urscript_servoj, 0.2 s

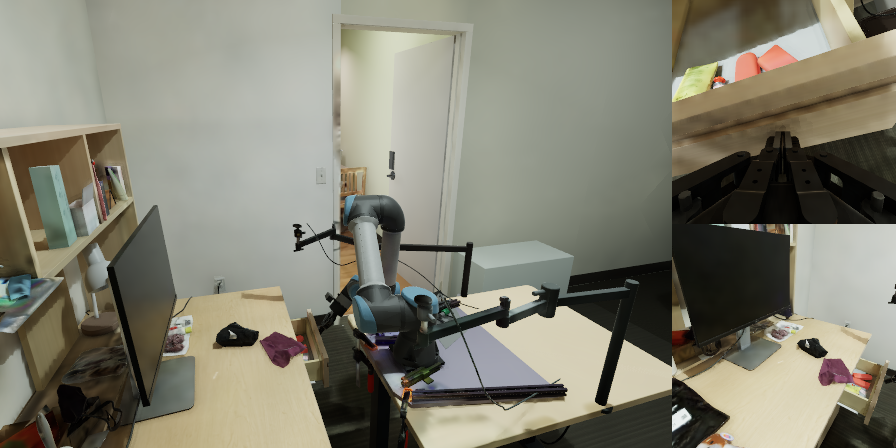R joints -281 -36 116 -153 -49 -90, 203 -499 -154, 68 10 -72, -18 -94 -30, 2. Camera 556 931 813, -27 -91 -30, -96 29 0
servoj([-4.9059, -0.6266, 2.0234, -2.6671, -0.8632, -1.5737])
rq_move(250)

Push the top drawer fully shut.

servoj([-4.8849, -0.6120, 2.0108, -2.6681, -0.8334, -1.5666])
rq_move(255)
